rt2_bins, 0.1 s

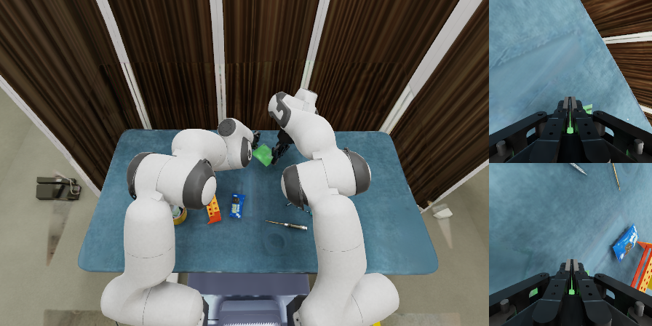R 595 -112 100, -44 34 -83, -61 57 56, 1. L 673 -24 102, 39 -33 -86, 63 -58 51, 2. Camera -91 20 1133, 55 0 -84, 1 -100 1

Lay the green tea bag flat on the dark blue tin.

0 129 135 128 128 128 125 255 129 135 128 128 128 126 255
